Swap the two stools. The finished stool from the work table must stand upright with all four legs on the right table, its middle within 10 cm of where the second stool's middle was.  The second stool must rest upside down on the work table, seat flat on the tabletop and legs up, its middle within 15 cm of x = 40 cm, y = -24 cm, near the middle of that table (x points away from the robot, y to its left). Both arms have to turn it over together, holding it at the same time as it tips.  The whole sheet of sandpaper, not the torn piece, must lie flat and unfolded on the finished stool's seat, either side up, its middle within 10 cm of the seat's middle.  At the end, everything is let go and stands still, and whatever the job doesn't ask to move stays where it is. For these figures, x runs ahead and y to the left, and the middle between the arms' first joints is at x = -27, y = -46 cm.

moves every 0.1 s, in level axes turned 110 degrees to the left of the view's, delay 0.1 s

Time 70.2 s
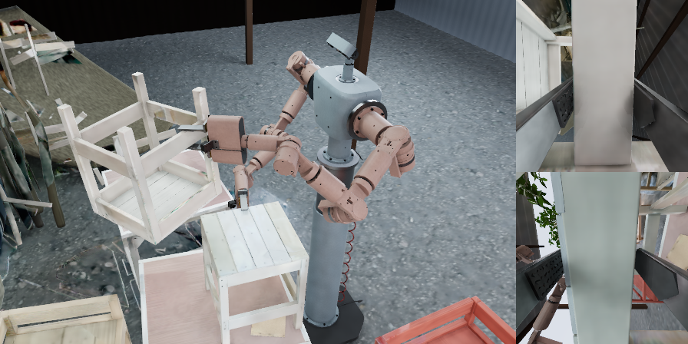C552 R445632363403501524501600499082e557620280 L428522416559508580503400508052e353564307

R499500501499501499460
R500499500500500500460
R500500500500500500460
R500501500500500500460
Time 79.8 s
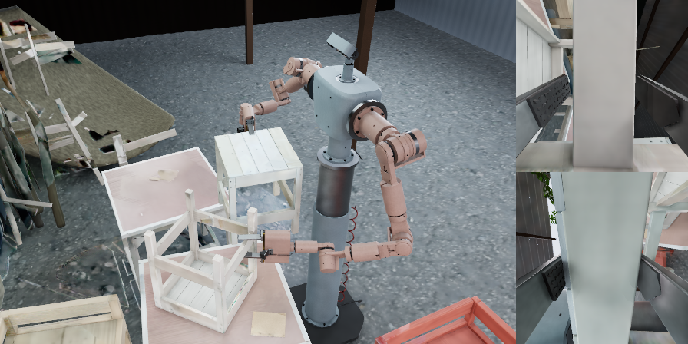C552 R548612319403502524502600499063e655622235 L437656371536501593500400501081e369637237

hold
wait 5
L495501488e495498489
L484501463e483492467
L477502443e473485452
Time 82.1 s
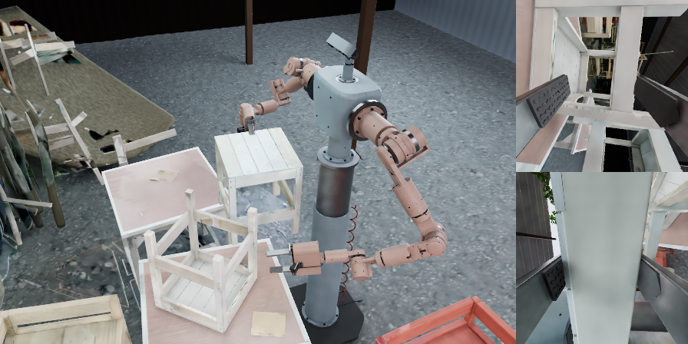C552 R548612319403502524502600499063e655622235 L415668348536517592502402517081e348623221

L446533480484499504500e460460504
L443531479483499504500e460455508
L440528479482498505500e461450514
L439525479482498505500e463446520
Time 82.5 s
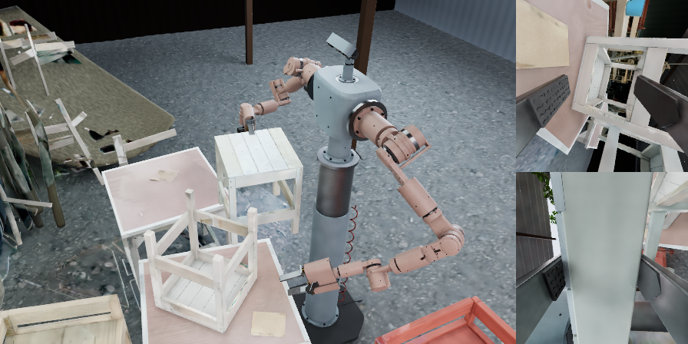C552 R548612319403502524502600499063e655622235 L393681340533539586506408540081e332606224

L440521480482497505500e467443526
L441516482482497506500e472441532
L445512484481497506500e478440539
L450507488482497507500e485441545
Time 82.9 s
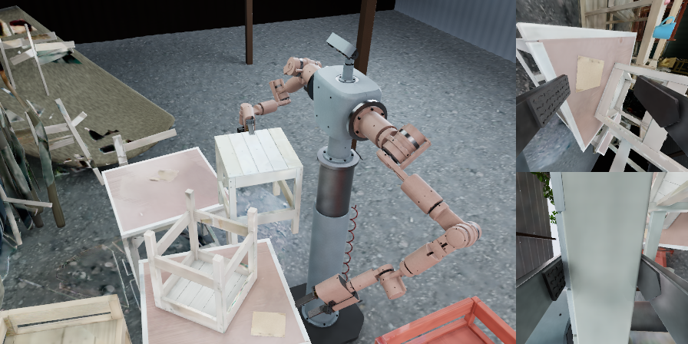C552 R548612319403502524502600499063e655622235 L368689332525562574508422562081e320584235

L456504492482497507500e493443552
L462503495482497507500e501447557
L470502498484497507500e510452561
L476495507486496507500e519454564
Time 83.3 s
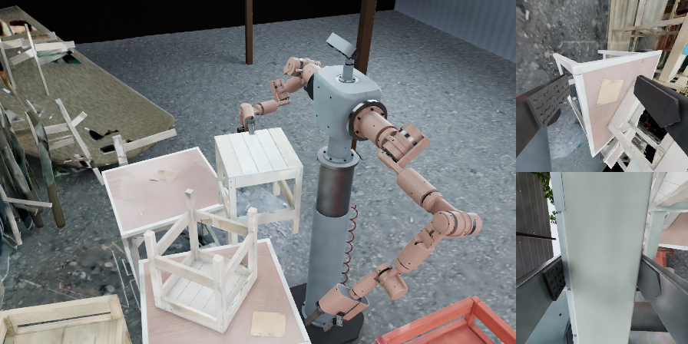C552 R548612319403502524502600499063e655622235 L352692327516581557511442580081e317564253

L484494512485495507500e531452578
L493496512483493506500e546448598
L503501507481492505500e564444619
L512508502479493506500e583441640
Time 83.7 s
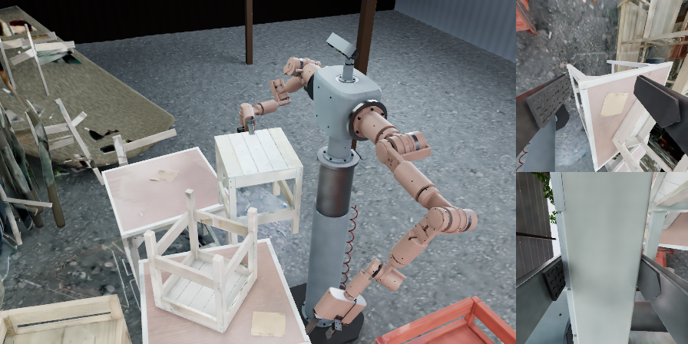C552 R548612319403502524502600499063e655622235 L345691330505589546512454588081e317560259

L521509503479493507500e603437658
L525510504477496510500e623433675
L532514502473496513500e644432690
L544520499470496514500e665434704
